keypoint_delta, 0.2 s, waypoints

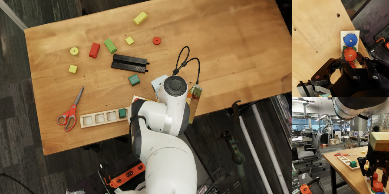R 82 1081 230, 0 100 0, -31 0 -95, 35. Camera 1118, 0 97 26, 100 0 0

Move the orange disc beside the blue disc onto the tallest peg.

R500470501489501465510500531
